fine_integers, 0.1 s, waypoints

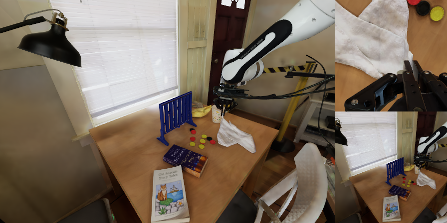R 511 -324 140, 3 -1 -100, 100 2 3, 9. Camera 469 435 537, 42 -78 -46, -89 -45 -5
51103,-32422,13992,21825,22256,201,858

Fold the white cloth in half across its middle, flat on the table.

43540,-31985,15129,21234,23122,-8,0
